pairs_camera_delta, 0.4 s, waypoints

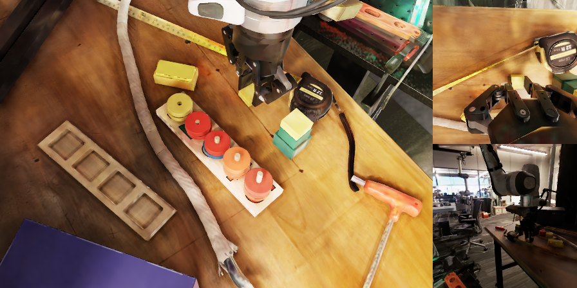R 55 -80 627, -1 46 89, 57 73 -37, 26. Camera 537, 1 -45 -89

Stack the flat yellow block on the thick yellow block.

position x=+5 y=-13 z=-42 rotation rx=+0.0 ry=-0.5 rz=-1.1 grip=-26
